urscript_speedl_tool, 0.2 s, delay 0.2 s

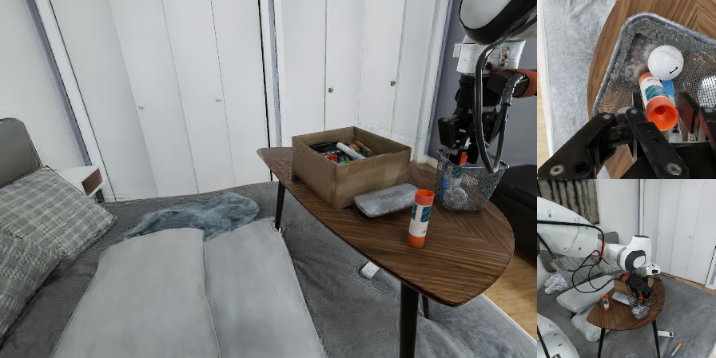R 390 233 547, 0 100 0, -97 0 -23, 39. Camera 335, -3 42 91, 100 6 0

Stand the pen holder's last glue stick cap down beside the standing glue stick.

speedl(in_tool([0.000, 0.001, -0.002, 0.00, 0.00, 0.00]), a=5)
rq_move(142)
